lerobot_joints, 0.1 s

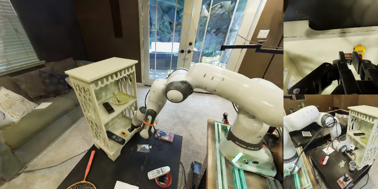R joints 4 73 -8 -94 1 194 17, 689 -49 156, 44 -10 -89, 24 97 1, 16. Camera 255 544 967, 40 -76 -52, -89 -44 -4
{"j1.pos": 4.1, "j2.pos": 72.9, "j3.pos": -8.5, "j4.pos": -94.0, "j5.pos": 1.5, "j6.pos": 193.6, "j7.pos": 16.9, "grip.pos": 18}

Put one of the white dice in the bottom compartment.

{"j1.pos": 3.2, "j2.pos": 81.2, "j3.pos": -9.3, "j4.pos": -77.1, "j5.pos": 2.2, "j6.pos": 185.2, "j7.pos": 17.7, "grip.pos": 0}
